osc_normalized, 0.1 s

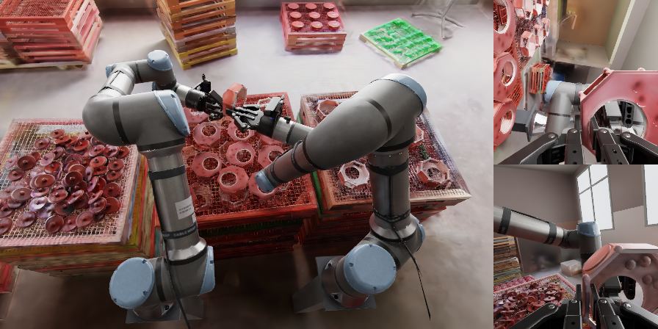R 514 43 280, 48 88 1, 87 -48 -13, 13. L 562 45 222, -48 -88 0, 12 -6 99, 14. Camera -123 26 954, 53 -3 -85, -6 -100 0

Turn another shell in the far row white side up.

[0.000, 0.000, 0.000, 0.000, 0.000, 0.000, 1.00, 0.000, 0.000, 0.000, 0.001, -0.004, -0.001, 1.00]
